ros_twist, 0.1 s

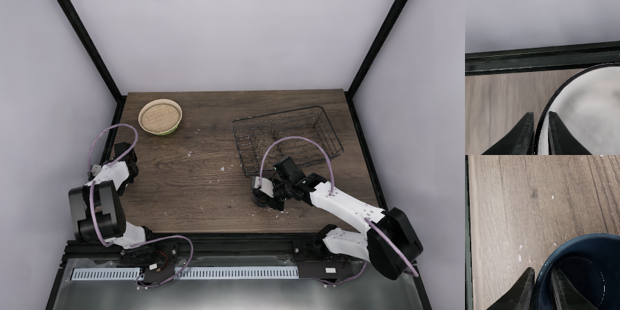R 164 -95 82, 7 60 -79, 99 -17 -3, 12. L 227 476 64, 1 68 -73, 100 -7 -5, 9. Camera -170 -4 958, 51 1 -86, -1 -100 -1

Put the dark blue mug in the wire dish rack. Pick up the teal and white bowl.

right_twist: {linear: {x: -0.022, y: -0.001, z: 0.060}, angular: {x: -0.05, y: 0.00, z: -0.02}}
right_gripper: {position: 0.000}
left_twist: {linear: {x: -0.002, y: 0.002, z: 0.015}, angular: {x: -0.02, y: -0.02, z: 0.03}}
left_gripper: {position: 0.000}
